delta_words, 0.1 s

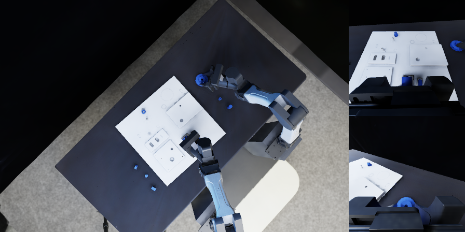R 143 1398 296, -87 41 26, 29 0 96, 50. L 72 1378 -11, -50 70 51, 73 2 69, 29. Camera 1428, 0 100 8, 100 0 0

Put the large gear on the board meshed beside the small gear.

R left 1 down 4 tipaway 0 close 1 L right 1 down 4 away 6 tipnear 1 tipright 2 close 10
